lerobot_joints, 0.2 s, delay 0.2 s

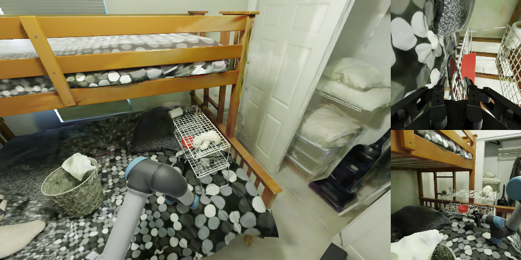R joints -173 -36 105 -236 -81 -96, 719 264 178, 94 27 -22, 20 13 97, 35. Camera 29 -232 1075, 70 40 -60, 49 -87 0
{"j1.pos": -172.8, "j2.pos": -36.0, "j3.pos": 104.8, "j4.pos": -235.7, "j5.pos": -81.4, "j6.pos": -96.0, "grip.pos": 41}

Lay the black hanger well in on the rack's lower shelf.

{"j1.pos": -174.4, "j2.pos": -41.7, "j3.pos": 118.7, "j4.pos": -243.9, "j5.pos": -79.8, "j6.pos": -96.3, "grip.pos": 42}
